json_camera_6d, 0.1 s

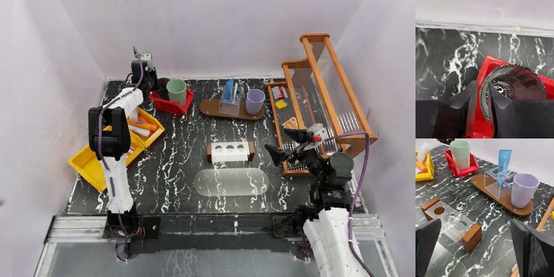R 236 -2 718, -61 -70 37, 79 -53 29, 90. L -246 -260 1018, 3 -50 87, 99 -10 -9, 10. Camera 849, -2 -51 -86
{"right": {"position": [0.236, -0.002, 0.718], "rotation": [0.006, -0.473, -0.881, 0.793, -0.534, 0.293], "gripper": 0.090}, "left": {"position": [-0.246, -0.260, 1.018], "rotation": [-0.131, -0.863, -0.488, 0.991, -0.100, -0.090], "gripper": 0.010}}

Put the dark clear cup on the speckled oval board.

{"right": {"position": [0.235, -0.002, 0.718], "rotation": [0.006, -0.473, -0.881, 0.794, -0.533, 0.292], "gripper": 0.090}, "left": {"position": [-0.247, -0.276, 0.985], "rotation": [-0.121, -0.867, -0.483, 0.992, -0.091, -0.086], "gripper": 0.000}}
